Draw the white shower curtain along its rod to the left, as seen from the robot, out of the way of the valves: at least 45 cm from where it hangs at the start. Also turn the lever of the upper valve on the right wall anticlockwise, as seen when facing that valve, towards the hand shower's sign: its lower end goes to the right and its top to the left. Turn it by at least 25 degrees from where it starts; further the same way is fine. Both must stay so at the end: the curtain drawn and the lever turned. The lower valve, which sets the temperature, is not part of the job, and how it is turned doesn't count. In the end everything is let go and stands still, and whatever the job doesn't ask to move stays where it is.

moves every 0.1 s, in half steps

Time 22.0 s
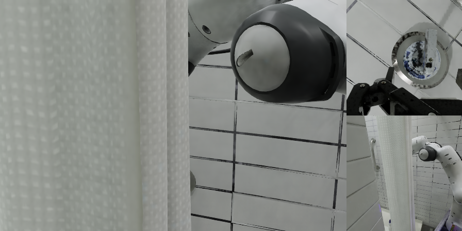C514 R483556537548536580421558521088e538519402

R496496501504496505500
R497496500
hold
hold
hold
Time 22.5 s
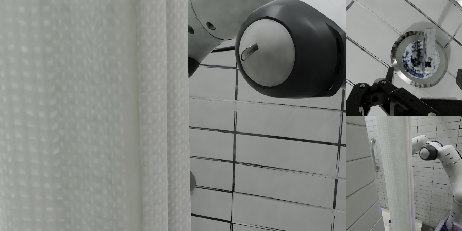C514 R483556537546537581420556520088e539518402

R497498503
R497496503
R500498503
hold
hold
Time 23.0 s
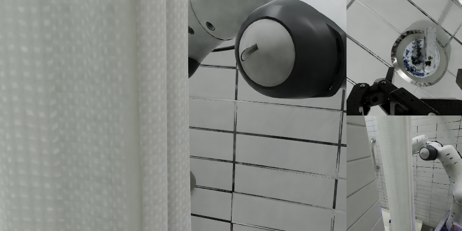C514 R483555537546536581420556520088e539518401

hold
hold
hold
hold
hold
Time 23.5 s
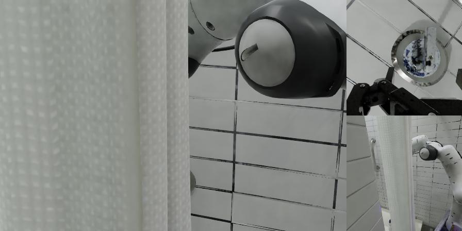C514 R483555537546536581420556520088e539518401

hold
hold
hold
hold
hold
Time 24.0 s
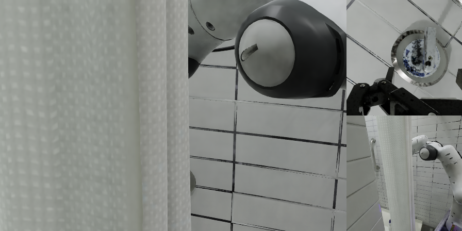C514 R483555537546536581420557520088e539518401

done
